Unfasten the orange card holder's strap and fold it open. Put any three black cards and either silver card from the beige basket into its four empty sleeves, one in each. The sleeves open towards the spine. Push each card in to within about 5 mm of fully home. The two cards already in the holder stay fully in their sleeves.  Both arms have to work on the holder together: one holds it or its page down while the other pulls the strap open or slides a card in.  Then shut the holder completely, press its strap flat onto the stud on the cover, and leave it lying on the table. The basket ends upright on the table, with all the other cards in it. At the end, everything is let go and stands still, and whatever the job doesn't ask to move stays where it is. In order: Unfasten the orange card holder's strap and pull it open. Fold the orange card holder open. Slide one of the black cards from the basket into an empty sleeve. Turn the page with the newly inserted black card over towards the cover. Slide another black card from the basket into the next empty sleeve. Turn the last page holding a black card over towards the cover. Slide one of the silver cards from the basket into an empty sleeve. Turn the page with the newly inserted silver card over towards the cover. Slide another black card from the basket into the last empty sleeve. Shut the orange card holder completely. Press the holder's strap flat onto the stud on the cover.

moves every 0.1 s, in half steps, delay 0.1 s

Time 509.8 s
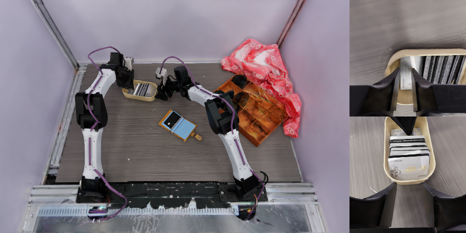C561 R470732415411538524527502596050 L435737428521585548597487480022

R502500506 L517512489492500481500
R502500506 L516512487490500480500
R502502503 L515512486490500480500
R503506501 L515512486490498480500
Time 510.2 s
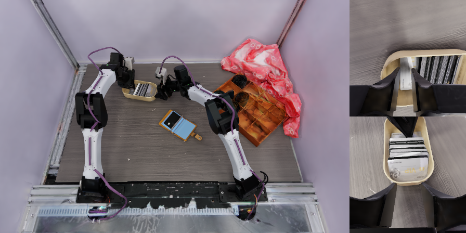C561 R469731416411538525527501596050 L437737428526584548596482479022

R503508501 L511512488489498483500
R503508501 L507514488491498487500
R503508501 L505512490492498488500
R502506499 L502512489491498489500
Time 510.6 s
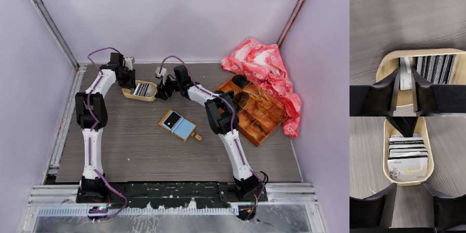C561 R469732416411538525528501596050 L438737427528584547596480480022

L502512489491498489500
L503514491492500491500
L503514491494500494500
L502514492493500497500
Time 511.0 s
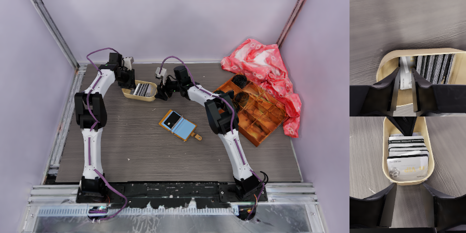C561 R469732416411538525528502596050 L438737427531583546595475481022

L503514493
L503514493
L503512493
L500512493
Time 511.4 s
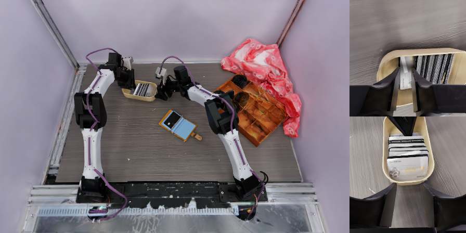C561 R469732416411538525528502596050 L438737427532583546595474481022

L498512494
L498512494
L498512494
L497510495
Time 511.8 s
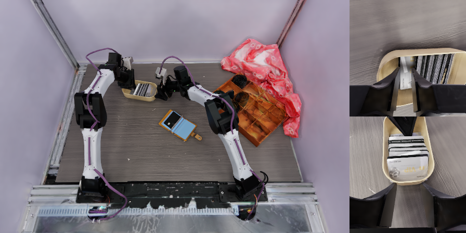C561 R469732416411538525528502596050 L438737427532583546595474481022

L497510495
L497510495
L498510494
L497510495
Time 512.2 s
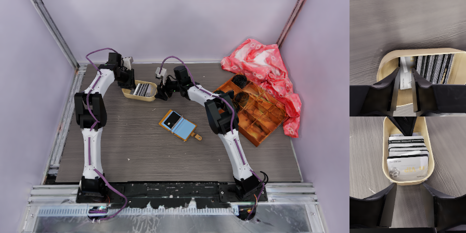C561 R470732416411538525528502596050 L438737427532583545595474481022

L497510495
L498510497
L498510497
L498508497
R500496500 L498508497
R501496502 L498508497
R501496502 L498508497
R498496501 L498508497
R498496501 L498508497
R498494501 L498508497
R501496502 L498508497
R498496501 L498506497499500498500
R498496501 L500502496
R498496501 L500498496497500492500
R498496501 L503494493495500489500
R498496501 L503492493495502484496
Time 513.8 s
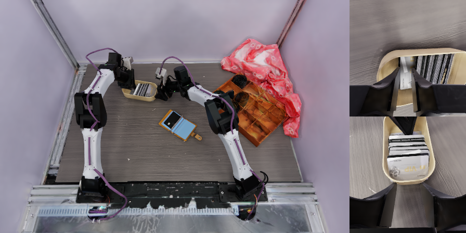C561 R470733416411539525528502596050 L438737427533583545594473481022

R500496500 L502488496495502482500
R501496502 L504486495494502480500
R501496502 L508482495493500478500
R498496501 L508480495495500477495
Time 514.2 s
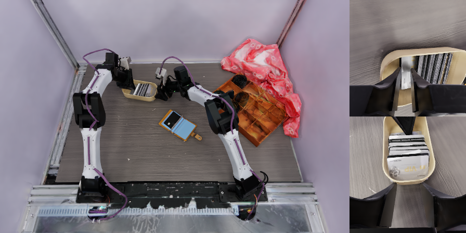C561 R470733416411539525528502596050 L437737427539581544592465482019

R497496499 L507478496494500476495
R498496501 L508476495495502474500
R501496502 L513472494495502474500
R501496502 L509472496499502479500
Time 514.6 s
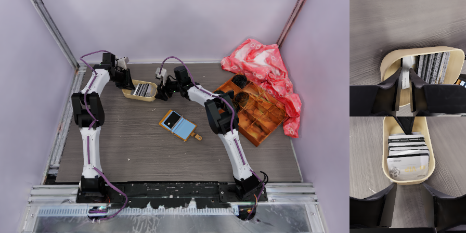C561 R470733416411539525528502596050 L438737426547578541588455484014

L504474500500500486500
R498496501 L502474503502500492500
L500474504503500493500
R498496501 L500474504
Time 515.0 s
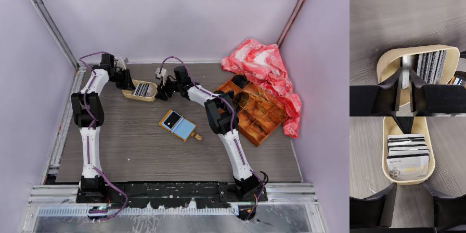C561 R470733416411539525528502596050 L439737426550577539586451485014

L500474504
L500474504
L499476506
L500476507506500498500
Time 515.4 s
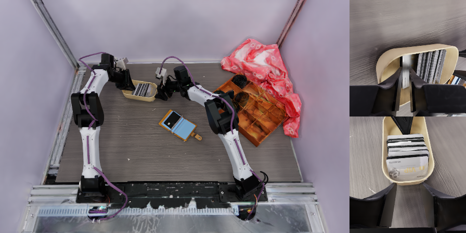C561 R470732416411538525528502596050 L439737425552577538585450485014

L499478510507500500500
L499478510507500500500
L499478510507500500500
L500480512507500500500
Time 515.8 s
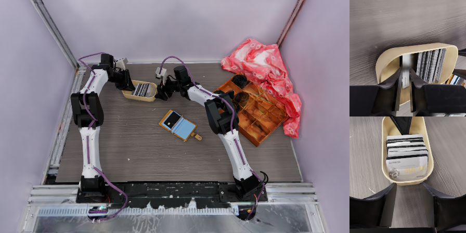C561 R470732416411538525528502596050 L439737424552577537585449486014

L500480512507500500500
L500480512508500502500
L502482511507500500500
L501486509507500500500
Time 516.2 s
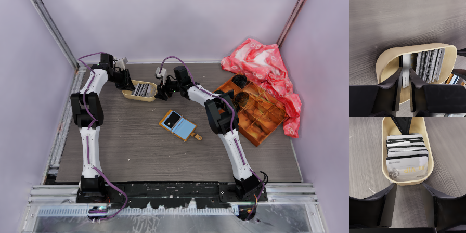C561 R470732416411538525528502596050 L439736425552577538585449486014

L501486509506500501500
L501486509506500501500
L501486509506500501500
L502488506
L500490504
L500490504
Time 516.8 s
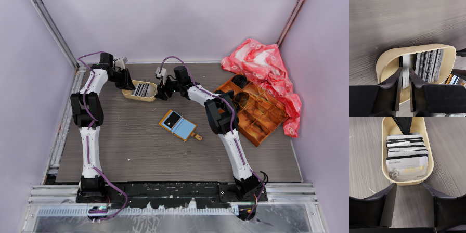C561 R470732416411538525528502596050 L439735425552576539585450485014

L499492503
L498494501
L498494501
hold
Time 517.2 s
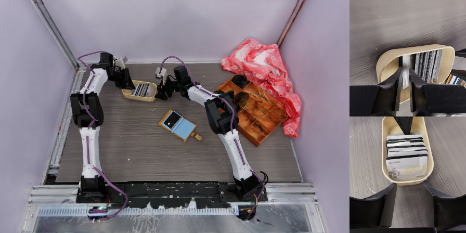C561 R470732416411538525528502596050 L439734426552576540585450485014

hold
L499504498
L499506498
L499506498
L499506498
L499506498
L499506498
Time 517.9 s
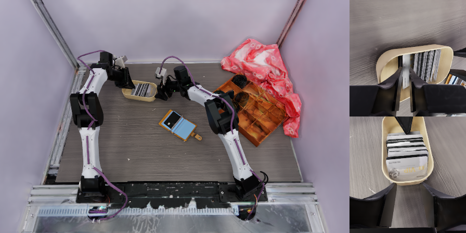C561 R470732416411538525528502596050 L439734426552576540585450484014

L499506498
L501510497500496500500
L503510498
L503512498
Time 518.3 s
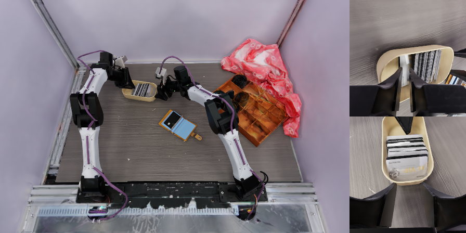C561 R470732416411538525528502596050 L438735426551576540585450485014

L504506502
L504504502501498497500
L503504498
L504504495
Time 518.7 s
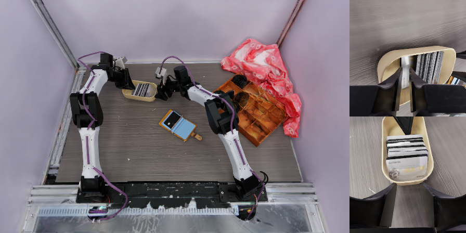C561 R470732416411538525528502596050 L438736426551575541585450486014

L504504495
L504502495
L505500497
L505500497
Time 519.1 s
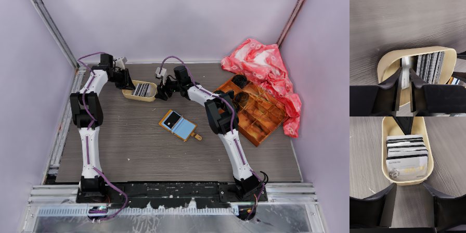C561 R470732416411538525528502596050 L439736426551575541585450487014

L503500498
L503500498
L503500498
L503500498
hold
L503500498
hold
L503494498500502507505
L504490500501502513505
L502490499504502521500
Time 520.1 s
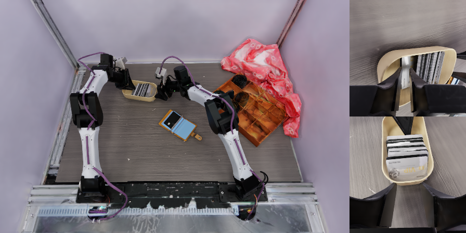C561 R470732416411538525528502596050 L439736426551576541586450487018

L498490501506502527500
L496492500505502530500
L494496502506502532500
L489502502506502532500
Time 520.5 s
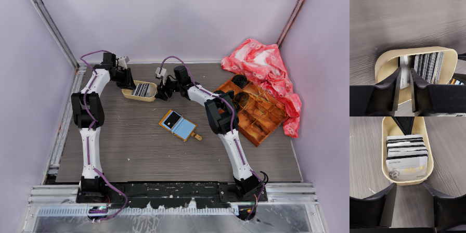C561 R470732416411538525528502596050 L440735426544579542590459485018

L483504504506500532500
L484504501504500524500
L483504499502500518500
L484506498500500514500
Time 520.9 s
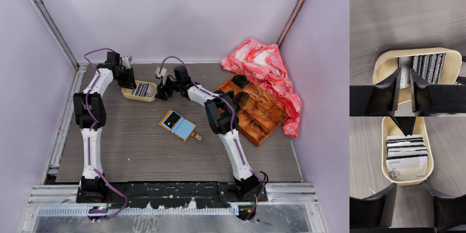C561 R470732416411538525528502596050 L440735427537582544593467484018

L484506498500500512500
L486506497499500510500
L491504497498500508500
L493502497
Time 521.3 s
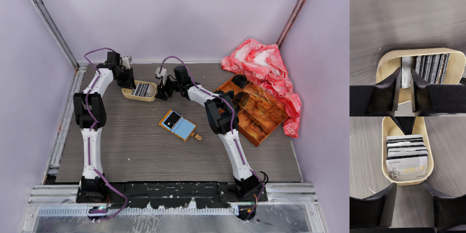C561 R470732416411538525528502596050 L438736426534583545594470484018

hold
hold
L502496503
L503496505
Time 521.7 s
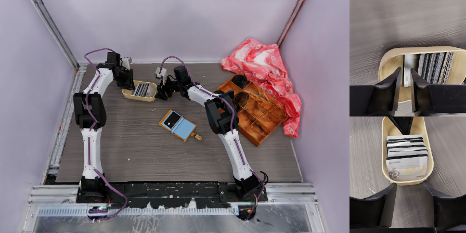C561 R470732416411538525528502596050 L437736425532584543595472484018

L504496507
L503496505
L503498505
hold
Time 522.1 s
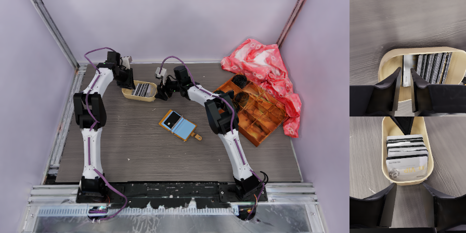C561 R470732416411538525528502596050 L438735426532584544595472484018

L500504500
L502506499
L501508497
L501508497
L502512499
L503518498
L503522498
L503526498
L503530498
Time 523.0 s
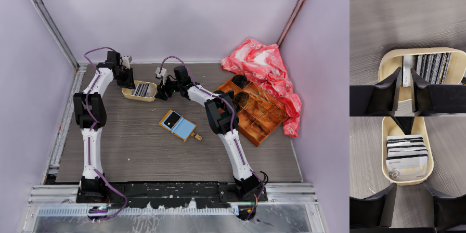C561 R470732416411538525528502596050 L438735426532584544595472484018

L502528499
L503524501
L503520501
L503518501
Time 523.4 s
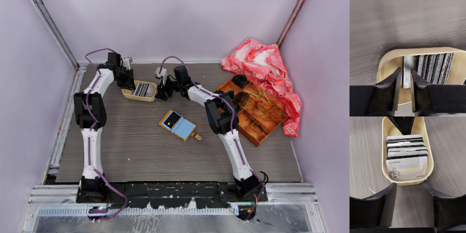C561 R470732416411538525528502596050 L438737426532584544595472484018

L503518501
L502518499
L502514499
L502512499
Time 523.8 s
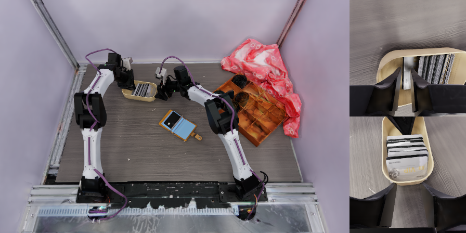C561 R470732416411538525528502596050 L438738426532584544595472483018

L502510499
L502508499
L501508497
L501508497
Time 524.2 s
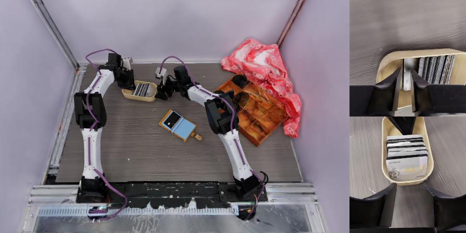C561 R470732416411538525528502596050 L438738427532583545595472483018

L501508497
L501508497
L501508497
L501508497
L501508497
L501508497
L498508497
L494508499
L492508498499500503500
L490508499
L487508499
L484508501499500506500
L484508501
L486508500
L486506500
L486506500
L486506500
L487506499
L490506499
L492506498
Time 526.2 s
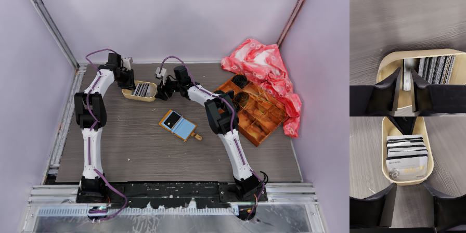C561 R470732416411538525528502596050 L438738427532583545595472483019

L493506497
L493506497
L493506497
L493506497
L495506496
L496504498
L496506498
L496506498
L496504498
L496504498
L496504498
L496504498
L493504497
L492504498
L490504499
L487504499
L486504500
L483504499
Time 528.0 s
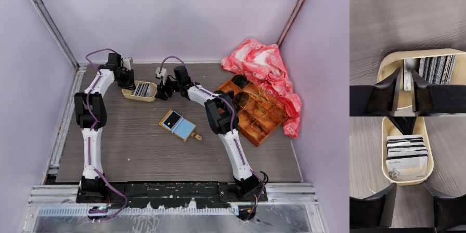C561 R470732416411538525528502596050 L438738427532583545595473482019

L484504501
L484504501
L487504499
L489504498
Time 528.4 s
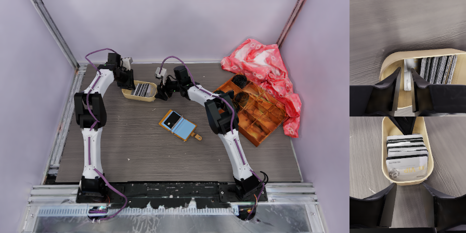C561 R470732416411538525528502596050 L437738427532583545595474482019

L489504498
L490504499
L492504498
L493504497
L496504498
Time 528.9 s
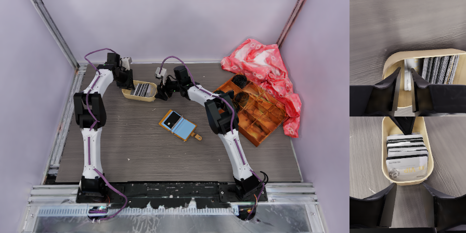C561 R470732416411538525528502596050 L436738427531584545595474482019

L498504497
L498504497
L499504498
L501504497
L501504497
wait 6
L502498499
L503492498
L503486498
L504480500501500497500
L504482500
L504482500
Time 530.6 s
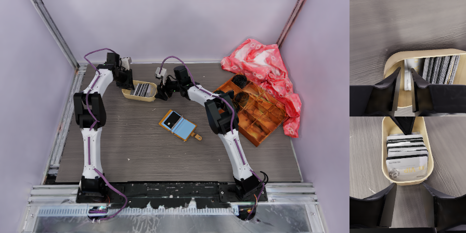C561 R470732416411538525528502596050 L436738427531584545595474483019

L504482500
L504482500
L504482500
L504482500
L504482500
L506482501
L507482503
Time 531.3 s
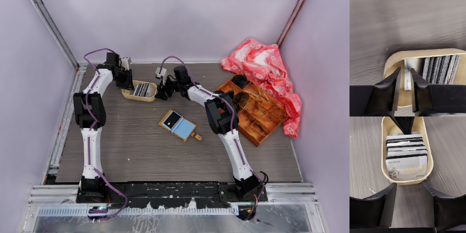C561 R470732416411538525528502596050 L435738427531584544595474483019

L508484505
L508484505
L507484507
L507484507
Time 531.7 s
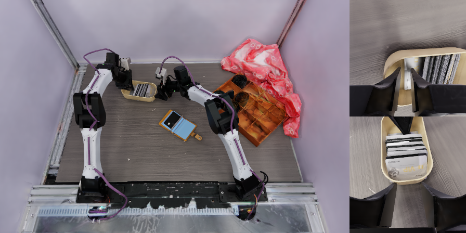C561 R469732416411538525528502596050 L435738426531585543595474484019

L506486506
L506486506
L506486506
L506486506
L506488506
L506486506
L505488504
L503488505
L503488505
L503488505
L503488505
L503488505
L502488506
L500490504
L500490504
L500490504
L502490503
L502492503
L502494503
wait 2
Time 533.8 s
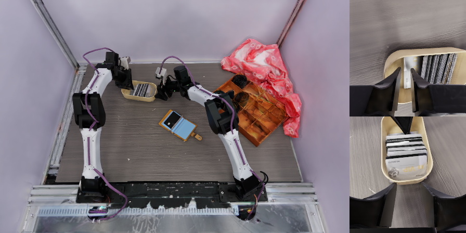C561 R469732416411538525528502596050 L435736426531584544595474484019

hold
hold
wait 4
L506504498498502497506
L512504497498502497506
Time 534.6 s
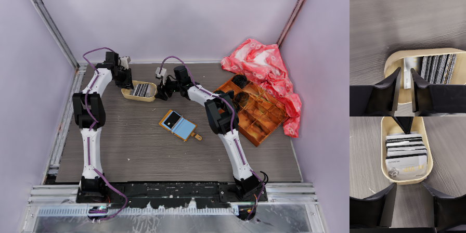C561 R469732416411538525528502596050 L435736427531584545595474483020

L512504497498500497505
L512506497
L512508497498500497500
L512508497
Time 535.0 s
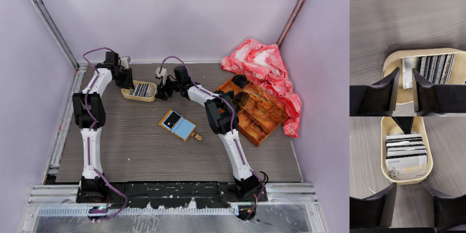C561 R469732416411538525528502596050 L436736427532583545595472484025

L511510495
L510510493
L508510495
L508510495
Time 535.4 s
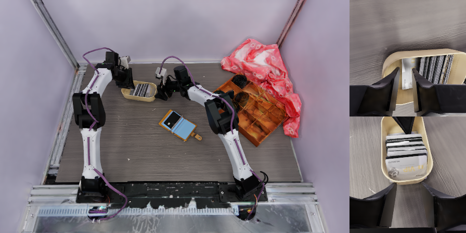C561 R469732416411538525528502596050 L436736427533583545594471484025

L508510495
L508510495
L507510493
L504508495
L501506497
hold
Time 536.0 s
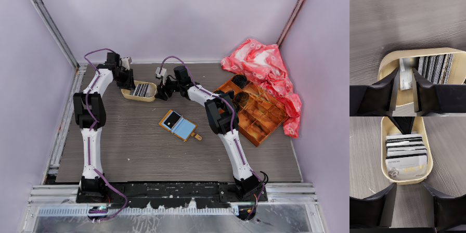C561 R469732416411538525528502596050 L437737426533583544594471484025

hold
L497502502
L494504502
L494508502
L492512503
L494516502
L493518500
